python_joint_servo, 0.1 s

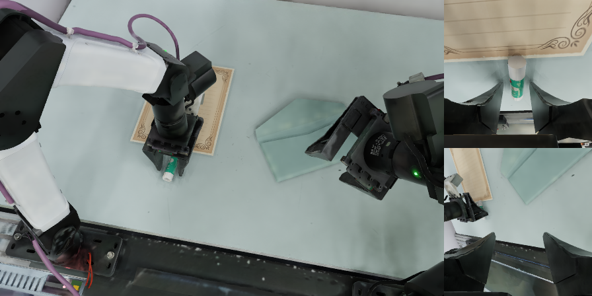R joints 38 52 41 -39 2 58, 185 -129 156, 54 38 -75, -19 -82 -54, 75. L joints -32 100 55 -46 0 -28, 199 160 14, -1 1 -100, -8 -100 0, 40. Camera -126 -5 689, 49 9 -87, 18 -98 0
right.servo_j([0.665, 0.899, 0.724, -0.688, 0.029, 1.019])
right.gripper.move(0.075)
left.servo_j([-0.561, 1.750, 0.953, -0.795, -0.005, -0.481])
left.gripper.move(0.040)

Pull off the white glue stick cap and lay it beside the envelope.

right.gripper.move(0.066)
left.servo_j([-0.563, 1.757, 0.952, -0.785, -0.005, -0.477])
